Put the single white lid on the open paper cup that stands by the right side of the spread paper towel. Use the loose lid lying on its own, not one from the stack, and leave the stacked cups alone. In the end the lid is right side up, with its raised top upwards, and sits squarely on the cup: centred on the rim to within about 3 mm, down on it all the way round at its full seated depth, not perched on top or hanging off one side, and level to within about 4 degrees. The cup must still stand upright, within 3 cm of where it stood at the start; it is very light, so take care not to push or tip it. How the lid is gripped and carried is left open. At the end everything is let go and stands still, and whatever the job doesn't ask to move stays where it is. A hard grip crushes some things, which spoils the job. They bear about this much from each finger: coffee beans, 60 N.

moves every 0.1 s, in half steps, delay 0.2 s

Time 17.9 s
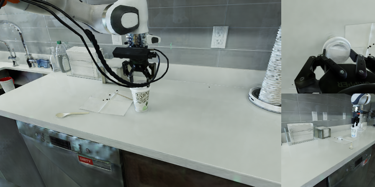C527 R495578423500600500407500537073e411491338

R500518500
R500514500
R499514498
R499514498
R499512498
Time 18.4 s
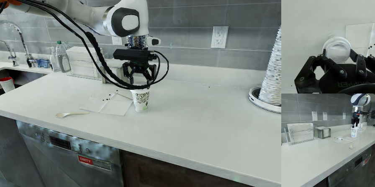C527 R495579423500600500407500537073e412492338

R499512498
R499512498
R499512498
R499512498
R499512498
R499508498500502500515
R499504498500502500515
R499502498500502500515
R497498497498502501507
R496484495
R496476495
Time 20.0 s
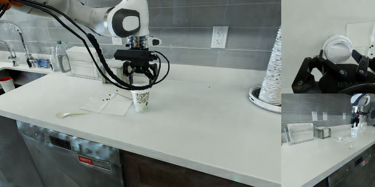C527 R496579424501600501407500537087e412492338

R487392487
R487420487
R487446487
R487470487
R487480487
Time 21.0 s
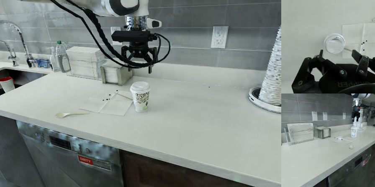C527 R495563423500600500407500537087e411491338

hold
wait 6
R501504497
hold
hold
hold
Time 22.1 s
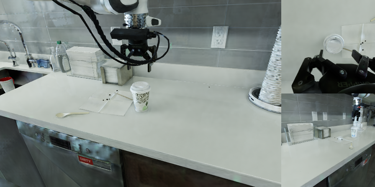C527 R495561423500600500408500538087e411490337

hold
hold
hold
hold
hold
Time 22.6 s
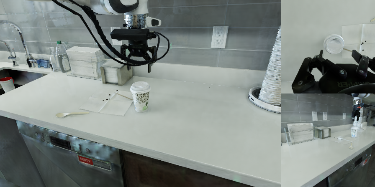C527 R495562422500600499408500538087e411490337

hold
hold
hold
hold
hold
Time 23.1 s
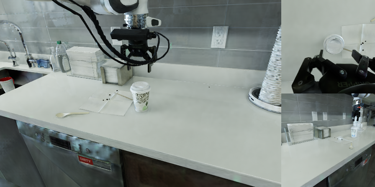C527 R495562422500600499408500538087e411490337

hold
hold
hold
hold
hold
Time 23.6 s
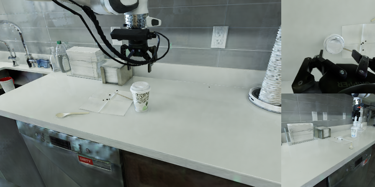C527 R495562422500600500408500538087e411490337

done
